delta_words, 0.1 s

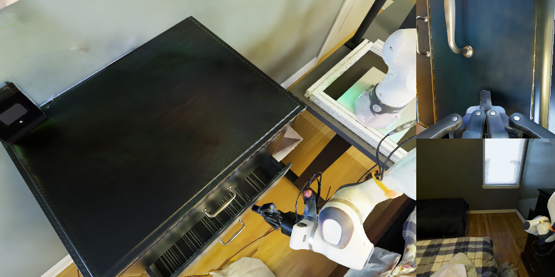R 157 923 192, -71 52 47, -35 -84 40, 0. Camera 616, -1 89 45, 100 1 0

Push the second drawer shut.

R left 28 down 2 away 35 tipaway 0 close 1
